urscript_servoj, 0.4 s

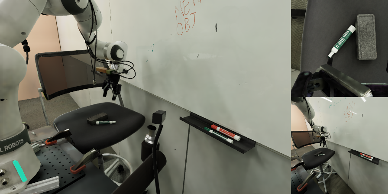R joints 23 41 2 -92 6 114 18, 527 279 18, -37 -2 -93, -6 100 0, 89. Camera -7 -585 395, 66 67 -35, 71 -70 0
servoj([0.4010, 0.7176, 0.0355, -1.6137, 0.1123, 1.9874, 0.3106])
rq_move(0)

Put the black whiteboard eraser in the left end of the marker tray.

servoj([0.4516, 0.8791, 0.0297, -1.4456, 0.1416, 1.9233, 0.3361])
